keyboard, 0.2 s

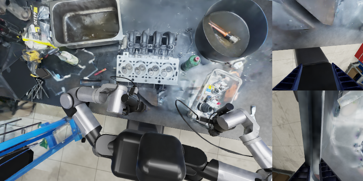R 433 904 -225, -3 92 -39, 40 37 84, 16. L -18 808 -95, 34 91 -23, 94 -34 5, 60. Camera 1006, -6 100 3, 100 6 0

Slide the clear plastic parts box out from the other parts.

R> x16
